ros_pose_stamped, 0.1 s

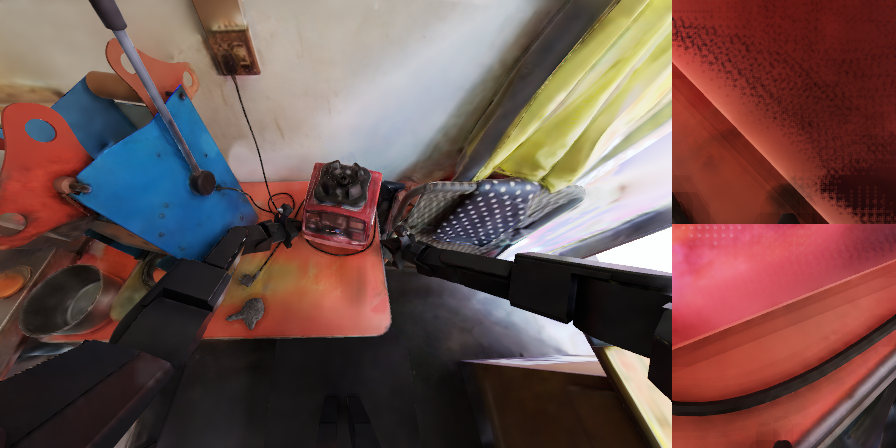R 520 -131 737, 58 65 -50, 75 -66 0, 0. L 581 132 750, 52 -73 -43, -79 -61 7, 0. Base. Camera 219 26 1381, 50 0 -86, 0 -100 0
right_pose: {position: {x: 0.5199, y: -0.1313, z: 0.7370}, orientation: {x: -0.788, y: -0.356, z: -0.458, w: 0.206}}
right_gripper: {position: 0.0000}
left_pose: {position: {x: 0.5815, y: 0.1319, z: 0.7496}, orientation: {x: 0.767, y: -0.358, z: 0.462, w: 0.263}}
left_gripper: {position: 0.0000}
base: {forward: 0.0000, left: 0.0000, turn_left: 0.000}

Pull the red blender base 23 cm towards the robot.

right_pose: {position: {x: 0.5203, y: -0.1295, z: 0.7388}, orientation: {x: -0.787, y: -0.356, z: -0.460, w: 0.207}}
left_pose: {position: {x: 0.5854, y: 0.1328, z: 0.7498}, orientation: {x: 0.770, y: -0.353, z: 0.464, w: 0.260}}
